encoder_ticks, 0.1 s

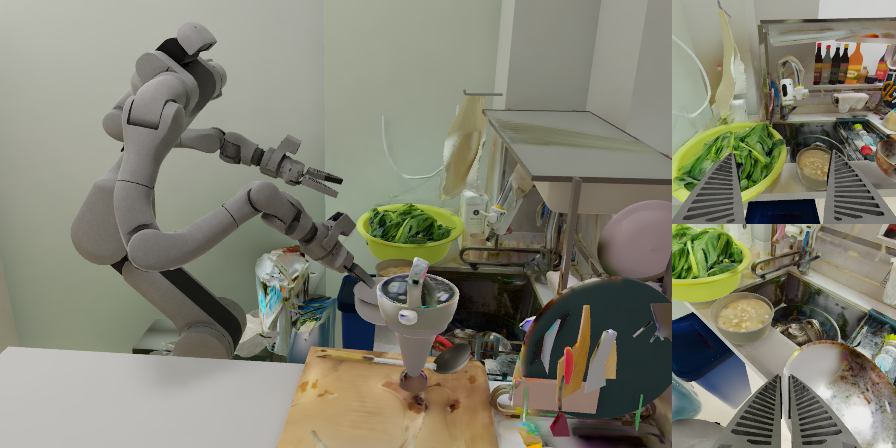R joints -60 -31 -20 -140 13 -70 9, 459 -51 110, 59 40 -71, 64 -76 11, 9. L joints 127 -2 -8 -163 -5 16 -6, 345 258 276, 94 -1 -35, -2 -100 -2, 119. Camera 519 -1485 796, -10 93 -34, 99 10 0
1367,1696,1815,460,2193,1252,2150,9,3491,2020,1953,198,1992,2229,1985,119

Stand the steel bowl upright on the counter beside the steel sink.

1439,1719,1751,508,2219,1245,2104,0,3491,2020,1953,198,1992,2229,1985,119
